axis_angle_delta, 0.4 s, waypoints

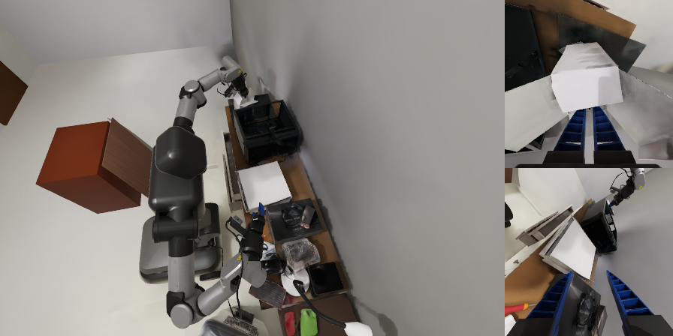R 302 -162 222, 28 86 -44, 47 27 84, 66. L 393 666 169, 27 21 -94, -31 94 12, 10. Camera 219 -460 1120, 10 50 -86, 98 -20 0

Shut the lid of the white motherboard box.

right position: 0.0 0.0 0.0; rotation: -0.85 0.33 -0.42 0.1; gripper: 6.6
left position: 0.0 -0.1 0.1; rotation: -0.95 0.20 -0.24 0.3; gripper: 2.4
